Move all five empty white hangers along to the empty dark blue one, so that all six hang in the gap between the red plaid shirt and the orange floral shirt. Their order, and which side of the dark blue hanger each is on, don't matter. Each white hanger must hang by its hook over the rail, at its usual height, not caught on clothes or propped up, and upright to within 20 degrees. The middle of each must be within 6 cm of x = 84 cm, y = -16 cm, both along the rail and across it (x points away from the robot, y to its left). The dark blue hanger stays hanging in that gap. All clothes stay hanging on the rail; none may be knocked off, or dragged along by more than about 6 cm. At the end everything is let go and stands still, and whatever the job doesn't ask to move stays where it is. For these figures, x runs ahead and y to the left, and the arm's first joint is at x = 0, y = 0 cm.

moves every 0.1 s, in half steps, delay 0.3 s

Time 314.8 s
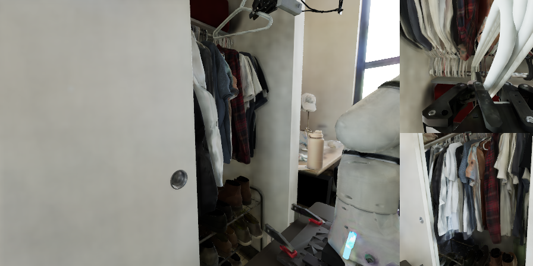C507 R567384461449520584414500448019e632440317

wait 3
R489502519
R480506536
R467510558499502498490
R457508576
R452504588498502501490
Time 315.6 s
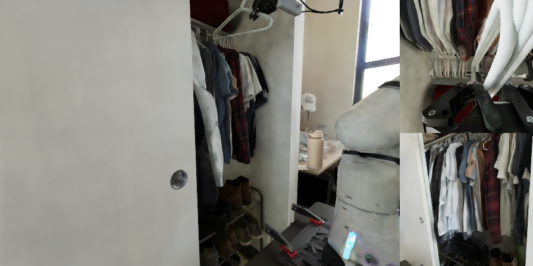C507 R567385461449521584414500448019e632439317

R448498593
R446492594500502503490
R445488593500500503490
R447488591498500501490
R447486591
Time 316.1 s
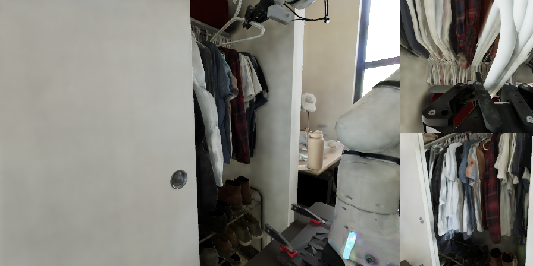C507 R561391471451524584414501449019e627436324

R446486594500500503490
R445486596500500503490
R443488602500500500490
R441490606499500498490
R440490612
